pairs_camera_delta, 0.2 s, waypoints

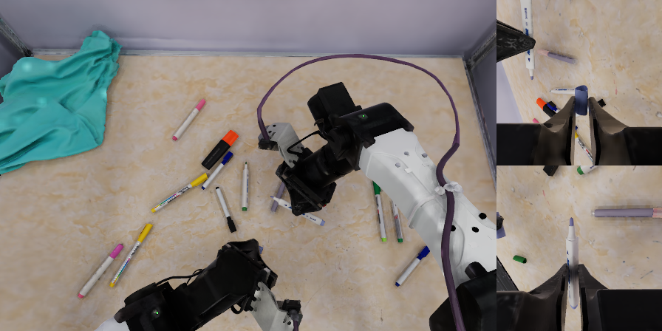R 91 75 661, -53 43 73, 42 -61 67, 12. L 10 152 632, 62 -14 77, -24 90 35, 11. Camera 747, -1 -36 -93

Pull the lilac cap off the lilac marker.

R: position x=+4 y=-8 z=+0 rotation rx=-1.1 ry=-1.0 rz=-1.3 grip=-12 | L: position x=-20 y=+42 z=-6 rotation rx=-14.6 ry=-8.9 rz=-4.8 grip=-11
